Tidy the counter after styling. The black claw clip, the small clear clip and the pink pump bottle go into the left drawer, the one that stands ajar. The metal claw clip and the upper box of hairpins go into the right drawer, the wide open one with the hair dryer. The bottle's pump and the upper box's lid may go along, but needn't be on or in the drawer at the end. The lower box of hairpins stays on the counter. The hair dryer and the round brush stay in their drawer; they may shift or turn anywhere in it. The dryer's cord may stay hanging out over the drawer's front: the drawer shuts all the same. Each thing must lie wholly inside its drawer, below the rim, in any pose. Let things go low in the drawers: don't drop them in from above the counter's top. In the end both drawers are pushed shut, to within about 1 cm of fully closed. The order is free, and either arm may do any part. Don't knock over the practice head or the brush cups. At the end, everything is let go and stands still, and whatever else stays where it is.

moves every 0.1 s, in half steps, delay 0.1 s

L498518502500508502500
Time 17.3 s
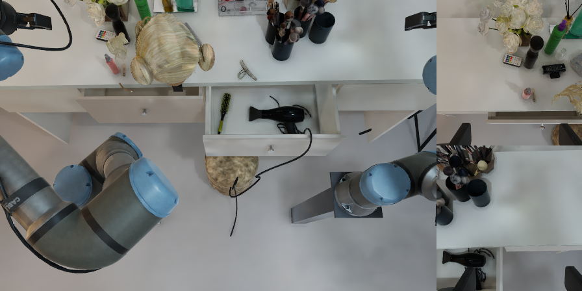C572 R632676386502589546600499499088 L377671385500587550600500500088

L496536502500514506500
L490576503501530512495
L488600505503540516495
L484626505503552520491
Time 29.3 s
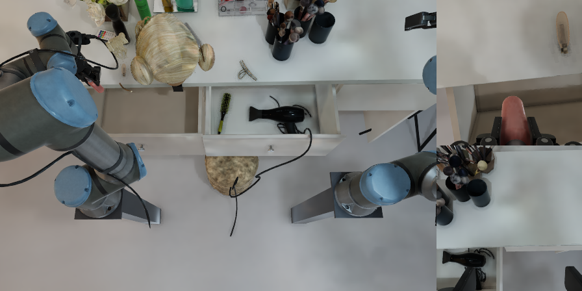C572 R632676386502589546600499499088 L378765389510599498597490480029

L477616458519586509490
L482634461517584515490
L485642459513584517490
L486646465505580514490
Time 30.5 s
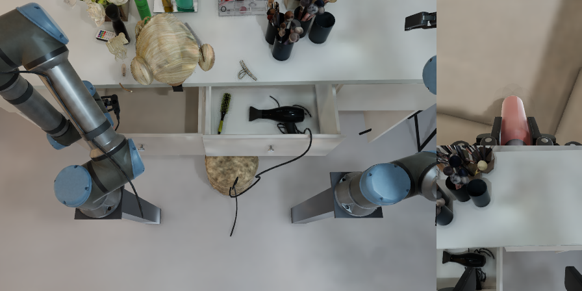C572 R632676386502589546600499499088 L371830378494600498526500403029

L500532498
L498516500500500500516
L500512498500500500516
L498504500500500500516
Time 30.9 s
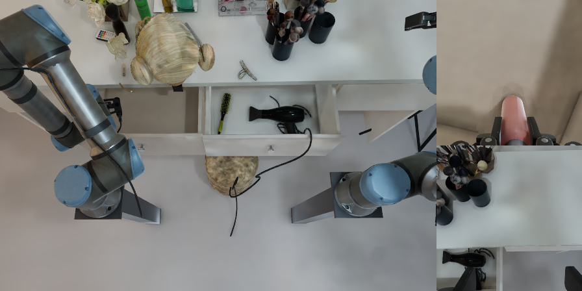C572 R632676386502589546600499499088 L371834378494600498526500403032

L500504500500500500510
hold
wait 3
R486512503498496500500 L500482500
R472524506496494498500 L500462500
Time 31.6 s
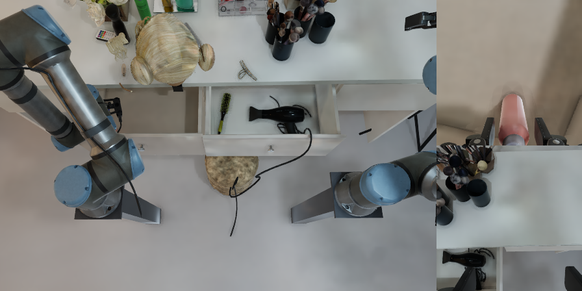C572 R632676386502589546600499499088 L371834378494600498526500404044

R439550514492488498490 L500428500
R417568519490484495490 L502410500
R396586524486478495482 L502394500502502498500
R392590523486476495491 L504394500502504498500
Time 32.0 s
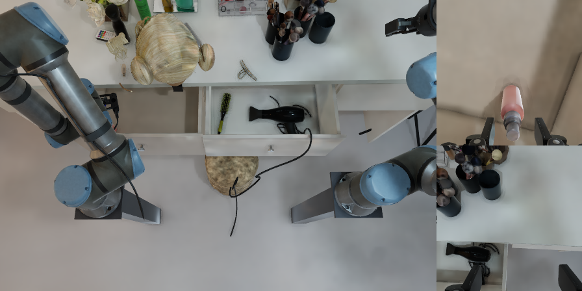C572 R621685388500591541600497508078 L371822378494600498526499403044

R390592525484476495484 L512382499508522495500
R388592523486476495491 L520370499514536493500
R388592525486476495484 L526360508515554489505
R388594523486476495491 L525358518513562487505
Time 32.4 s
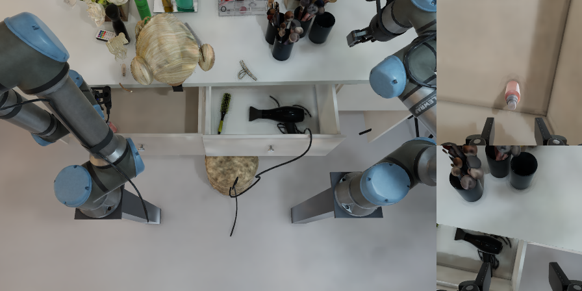C572 R598704393497595532597495525061 L374796378499600505507505400044

R388594523484476493484 L522368535505568484507
R388594523484476493491 L519378549501568484500
R390594523484476495486 L528394572495568478506
R388592525486476495494 L539400587492568471500
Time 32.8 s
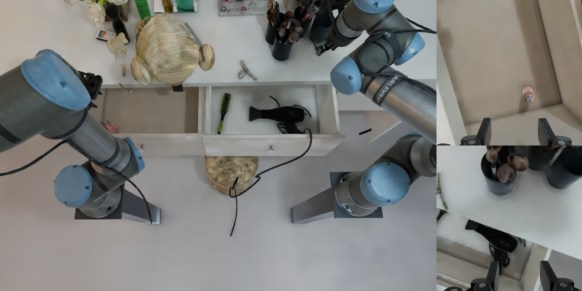C572 R580719397496597523592494538045 L378776384511599505469508405051

R388592523486476495494 L554414600486560467507
R388592525486476495500 L566422602482552467500
R390592523486476495500 L578434599480544469500
R390592523486476495500 L582438597480540473500
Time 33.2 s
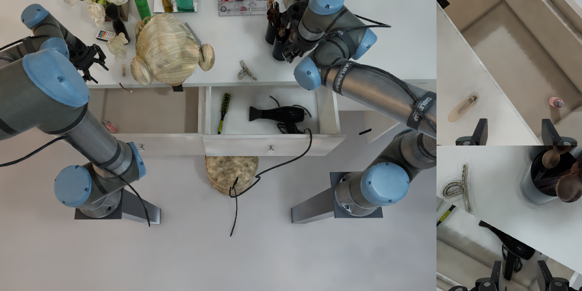C572 R560736401497599513585496552039 L388760402530595488438510422058

R392590521486476495500 L595450590487544487500
R394588523486478495500 L603460585492550496500
R411576518488482495500 L602476567502554504500
R425564517490484495500 L595486558506552504500
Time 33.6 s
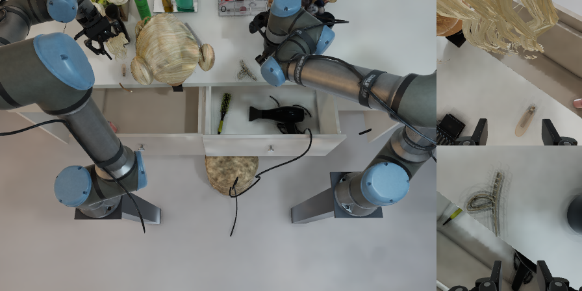C572 R538754406499600503576498566039 L408750421530590470416510446058

R451542511492488498500 L581510549511548509500
R465530508494492498500 L571528553513544509500
R486514501 L553546553513540511500
R492508499 L543550555513538511500
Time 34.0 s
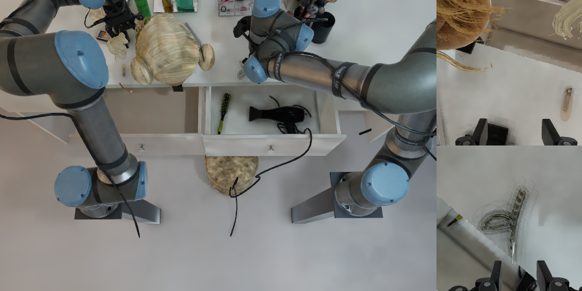C572 R531760408500600500572500569039 L420753429518594470405509470058

L525542542509528511500
L518530529508518506500
L507514514502508504500
L504506506
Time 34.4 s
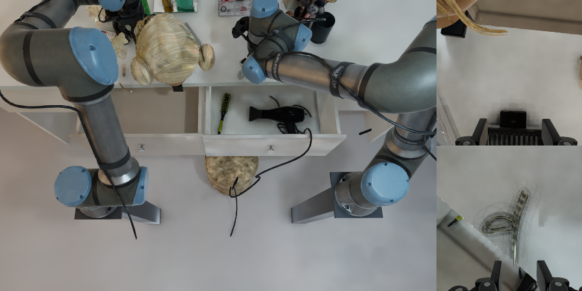C572 R531760408500600500572500570039 L425760436508596474401504486058

hold
hold
hold
R498518500500502500500 L500518498
R494534500500506500500 L500536496
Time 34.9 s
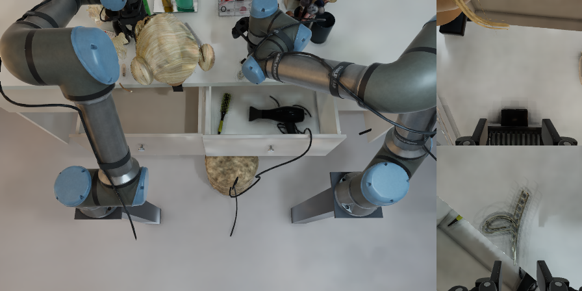C572 R531761408500600500572500570039 L425760437507596473401504487058

R492554498500508500500 L500556494
R490560497500508500500 L500562494
R494558498 L500558494
R496550500 L502550496
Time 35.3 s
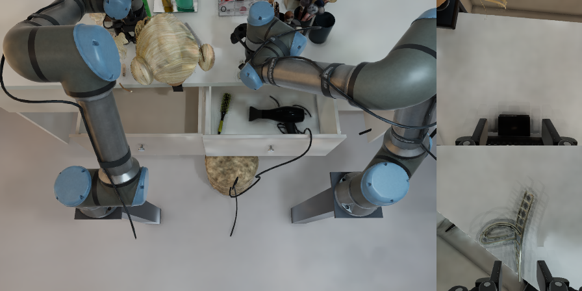C572 R529771407500600500575500566039 L425771436507596473401504487058

R500532500 L502532498
R500522500 L502522500
R500510500502500500462 L500512500500500500460
R502510500500500500462 L500510498500500500460
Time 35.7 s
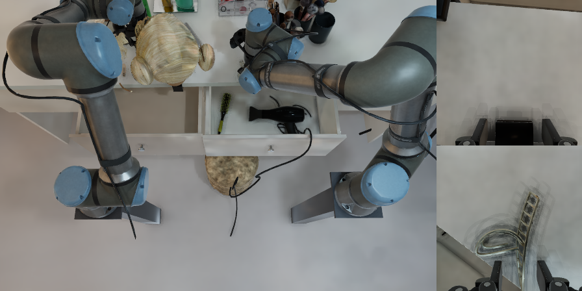C572 R529776407500600500575500566037 L425776435507596473401504488058

R502504500500500500463 L500506498500500500460
R502502502500500500478 L500504498500500500460
R500500502500500500492 L500500498500500500461
R500500502500500500492 L500500498500500500461
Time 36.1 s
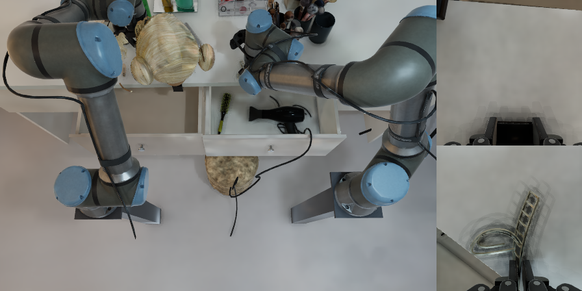C572 R529776407500600500575500566009 L425776435507596474401504488039

R500500500500500500492 L500482500500500500461
L500462500
R502480500 L498432502
R502460500 L496418504
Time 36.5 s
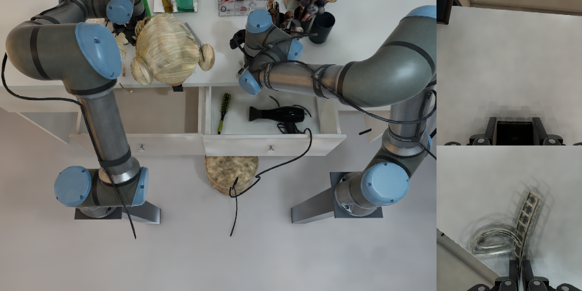C572 R529776407501600499575500566009 L425771435507596473401504488039

R500430502 L496428504
R498416502 L496448504
R498426502 L498474502
R500446502 L498486504
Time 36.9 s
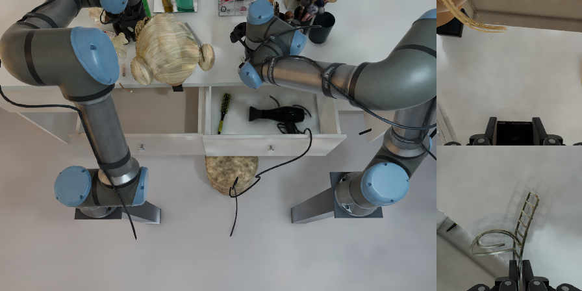C572 R529765407501600499575500566009 L425761435507596473401504488039

R500474502 L500496502
R498486502
R498496502
R500496502
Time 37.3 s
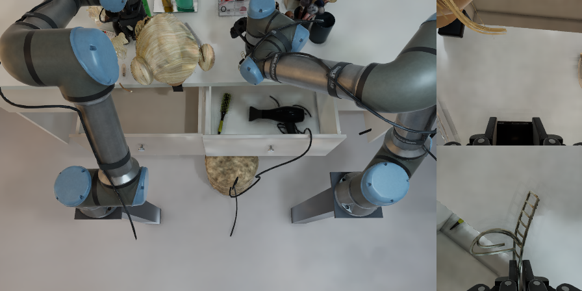C572 R529760407501600499575500566009 L425760436507596474401504488039

R500496502
R500496502
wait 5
R503504488502488502492 L493486488494492496490
R504510476504476502492 L488472473491486491490
R505524450508448504492 L475452452485472485490
R506534434510430505492 L468444438481464483490
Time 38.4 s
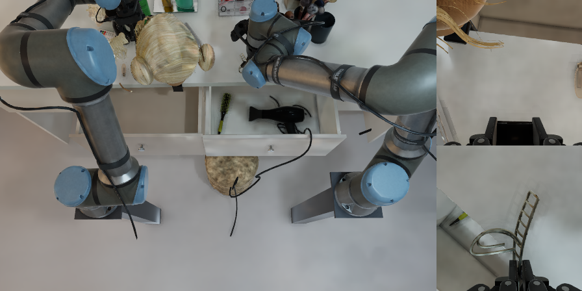C572 R530762404499600502565499576009 L423755432514594470402508479039

R505554418510416501492 L448456431479456483490
R503568414508416497492 L436474436479456485490
R501594424507422488492 L414504430483448485490
R500608438505428484492 L402520426487442483490
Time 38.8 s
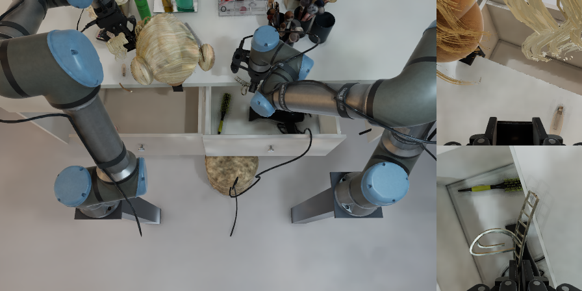C572 R531771391498600506523495597008 L413750421531588465412512455039

R499632454501428482492 L405536414497444492490
R501646458497422482492 L417540413502450500490
R502656476491426483492 L436550396507456516490
R501660488487432485492 L447556384509458523490
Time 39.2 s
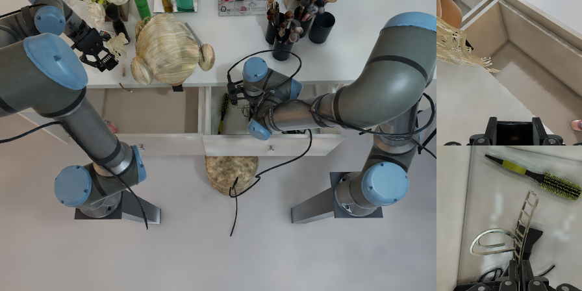C572 R530798382506600507469495595008 L395757403544587478435514425039

R498656508485446483492 L462564379508462527490
R497652516487456479492 L467568386509464523490
R499630516495470480492 L480574409507468518490
R503614508499478484492 L487578427503472514490
